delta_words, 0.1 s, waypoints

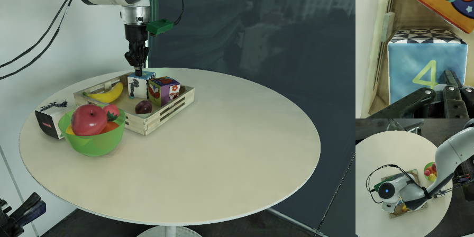R -132 273 810, 0 100 0, -35 0 -94, 0. Camera 368, 2 49 87, 100 -3 0

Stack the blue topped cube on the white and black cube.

R right 2 up 1 away 6 tipaway 0 open 40
